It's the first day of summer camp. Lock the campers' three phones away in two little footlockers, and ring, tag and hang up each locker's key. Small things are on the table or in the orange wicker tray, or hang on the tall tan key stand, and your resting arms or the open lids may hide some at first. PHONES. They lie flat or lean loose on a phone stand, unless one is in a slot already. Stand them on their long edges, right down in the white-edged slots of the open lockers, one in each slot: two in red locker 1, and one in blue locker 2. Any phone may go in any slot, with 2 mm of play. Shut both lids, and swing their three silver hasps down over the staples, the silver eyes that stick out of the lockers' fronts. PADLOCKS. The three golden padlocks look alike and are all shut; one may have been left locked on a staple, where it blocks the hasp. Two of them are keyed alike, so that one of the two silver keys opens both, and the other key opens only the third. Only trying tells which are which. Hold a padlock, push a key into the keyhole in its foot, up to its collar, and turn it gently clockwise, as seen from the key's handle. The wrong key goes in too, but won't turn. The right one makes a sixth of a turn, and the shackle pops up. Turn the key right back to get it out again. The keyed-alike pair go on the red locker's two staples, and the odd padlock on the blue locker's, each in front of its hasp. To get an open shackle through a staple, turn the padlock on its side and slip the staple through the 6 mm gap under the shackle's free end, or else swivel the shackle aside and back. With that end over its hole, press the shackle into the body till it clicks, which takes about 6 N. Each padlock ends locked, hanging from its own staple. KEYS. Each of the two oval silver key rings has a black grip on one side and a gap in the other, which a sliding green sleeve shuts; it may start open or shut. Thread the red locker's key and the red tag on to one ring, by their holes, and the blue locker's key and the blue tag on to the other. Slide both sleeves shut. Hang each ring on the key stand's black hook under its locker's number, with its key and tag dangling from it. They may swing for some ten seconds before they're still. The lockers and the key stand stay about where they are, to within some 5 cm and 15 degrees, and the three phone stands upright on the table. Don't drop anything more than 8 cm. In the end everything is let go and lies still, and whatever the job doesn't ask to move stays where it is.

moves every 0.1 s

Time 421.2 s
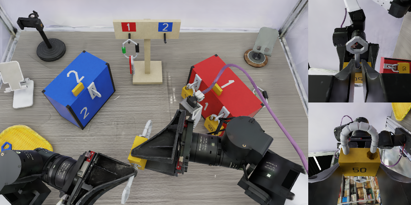C561 R493609282403512521511599495053 L492608272593488466511599496010

R502500507 L498500495
R502500509 L498501493
R503501511 L497501493
R503500514 L496501492
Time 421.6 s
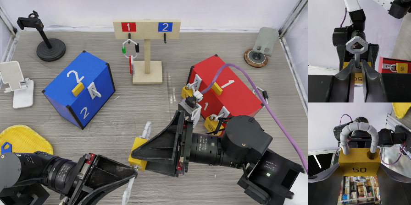C561 R493609281402512518511599495053 L492608271594488468511599493010

R504499515 L496501490503502501491
R504498516 L495500489503502500491
R502498511 L497500490503502500491
R499498507 L498501491502502501491
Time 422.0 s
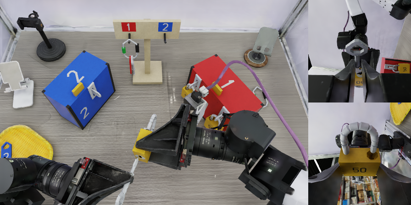C561 R495609286403512523511599495053 L490607269594487468513599496010

R498499506500497500490 L499504493
R498498506500497500490 L500506494499502503491
R498497507500497501490 L500506494
R498494505501497501490 L501506496
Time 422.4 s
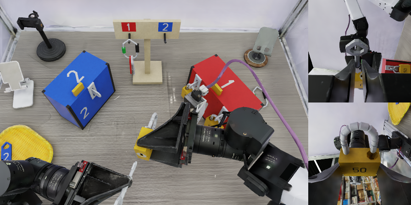C561 R495611287404514523512599493053 L490606267593487467513599496010

R497493503501497502490 L501506497
R497492502502498502490 L501506499
R496491502502498502490 L501505499
R496491502502498502490 L501505499
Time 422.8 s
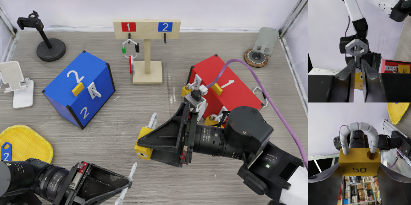C561 R496611287403514522513599493053 L490607267593487467512599496010

R496491502502498502490 L501505499
R497491502502498502490 L501504499
R498490502502499502490 L500502498
R499491501502499502490 L500501498
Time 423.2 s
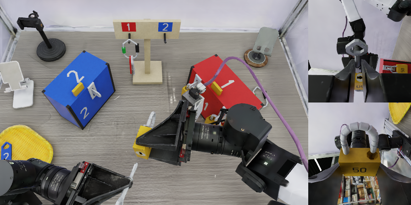C561 R495610288403513520512599494053 L490608267594488467511599495010

R500494501
R500499500
L500499498
R500502500 L500499498
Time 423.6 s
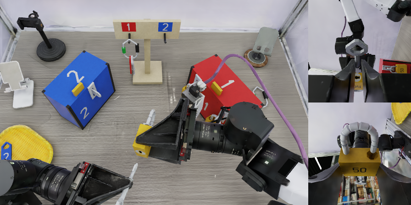C561 R495608288403511520511599495053 L490608267594489467510599495010

R500502500
R500502500
R500502500
R500502500
R500502500
R500502500
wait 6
R501502503500500499490 L499499498
R501503507501500499490 L498499495
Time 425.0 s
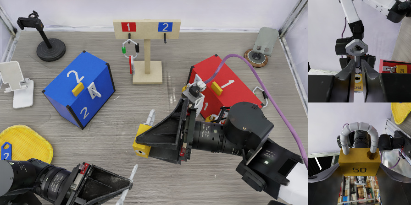C561 R495608288403511520511599495053 L490608266593489466510599495010

R501505512506499497490 L497499491
R501505515510498495490 L497502490
R499504515517496494490 L499505496498498501491
R498504513522495492490 L501507502497497502491
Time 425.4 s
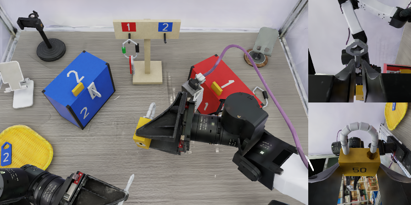C561 R495611293403515521516599504053 L488606261592487462513599499010

R496507511525493490490 L502509507496496503491
R496510510526493489490 L502508507496496503491
R497512511526493488490 L502506506497497502491
R498514511526493488490 L502505505497497501491
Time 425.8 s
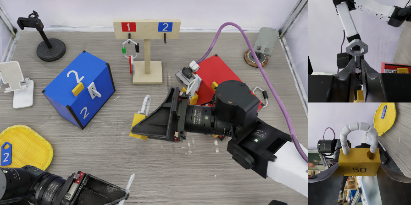C561 R493613297404518520523594525053 L489607262593488464512599497010

R498514511526493488490 L501504504498497501491
R498513512527494488490 L501504503
R497513512527494488490 L500503502
R497513513527494488490
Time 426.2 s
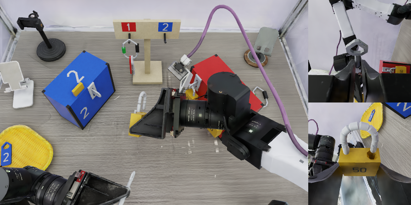C561 R492617301405525519531580551053 L489608263594489467510599495010

R497513514527495487490
R497514516527495487490
R497513515527495487490
R496513514527495487490
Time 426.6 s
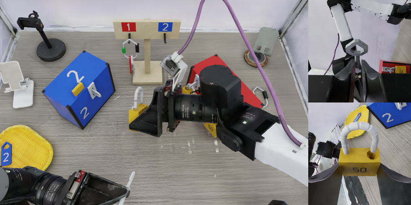C561 R491621307407530523537561570053 L489608263594489467511599496010

R495513512527494487490
R495512512527494487490
R495512513527494488490
R495511514527495488490
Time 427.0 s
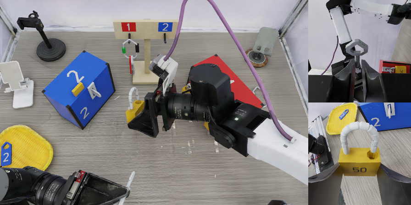C561 R490625311410535525538538584053 L489608263594489467511599496010

R495511514527495488490
R494509515528495488490
R494507516528495488490
R494506516528495488490
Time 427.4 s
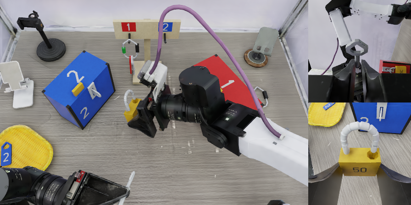C561 R489629314413539529537515592053 L489608263594489467511599496010

R493505517529495489490
R493505517529494489490
R492503518530494490490
R492502519530494490490
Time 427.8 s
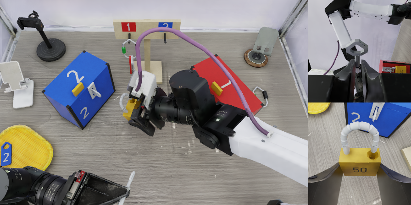C561 R488634319416543533530486594053 L489608263594489467511599496010

R491501519530495491490
R491501518530495491490
R492502518530495491490
R493504517530495491490
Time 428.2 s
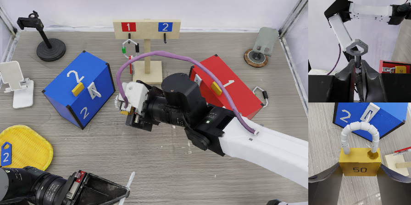C561 R486636323418542538523463590053 L489608263594489467511599496010

R494506517530495490490
R495509516529495489490
R495511515529495489490
R495510514529495489490
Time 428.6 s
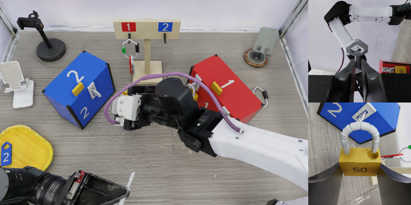C561 R484639329420540545511437577053 L489608263594489466511599496010

R495509514529495490490
R495507514529495490490
R495506514529495490490
R495505514529495490490
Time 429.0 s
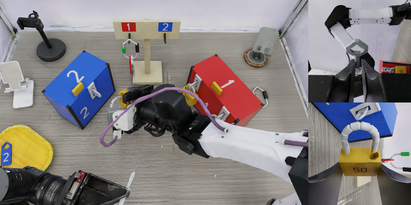C561 R483643333421538549500422562053 L489608263594489466511599496010

R495505513530495490490
R495505513530495490490
R495504512530495490490
R495503512529495491490
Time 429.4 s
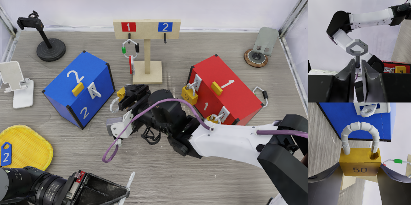C561 R481648339422534553486409538053 L489608263594489466511599496010

R491501511527496492490
R488500510524497494490
R491497507517498497490
R487491505513499500490
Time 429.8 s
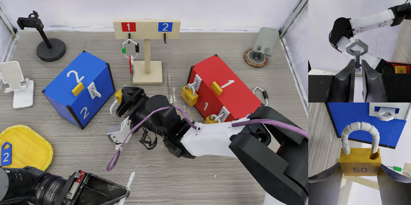C561 R480653342423533555475406522053 L489608263594489466511599496010

R485484504510500503490
R482481505508500504490
R483485504506500504490
R486489503505501503490
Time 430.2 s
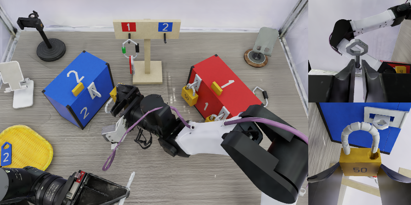C561 R475652343422530556475404516053 L489608263594489466511599496010

R488492502504501503490
R488492501504501503490
R488491501503501503490
R491489501503501504490
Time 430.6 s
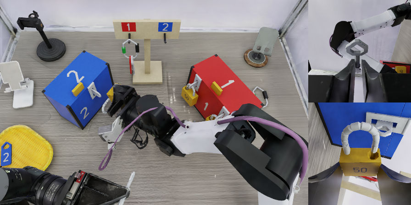C561 R473653344423530556475405516053 L489608263594489466511599496010

R493488501503501504490
R496490500503501503490
R496490500503501503490
R496490500503501503490
R496490500503501503490
